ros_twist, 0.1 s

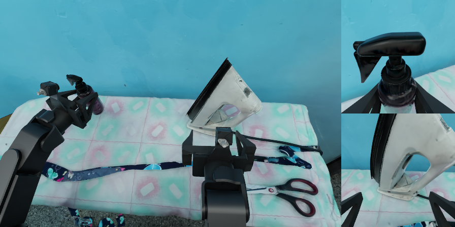R 449 -213 128, 95 2 -32, 2 -100 0, 99. L 568 136 117, 92 -36 -18, -36 -93 1, 43. Camera 239 -159 560, 52 10 -85, 8 -99 -7

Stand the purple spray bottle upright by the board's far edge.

right_twist: {linear: {x: 0.000, y: 0.000, z: 0.000}, angular: {x: 0.00, y: 0.00, z: 0.00}}
right_gripper: {position: 0.099}
left_twist: {linear: {x: 0.053, y: 0.196, z: 0.000}, angular: {x: -0.03, y: -0.05, z: 0.51}}
left_gripper: {position: 0.036}
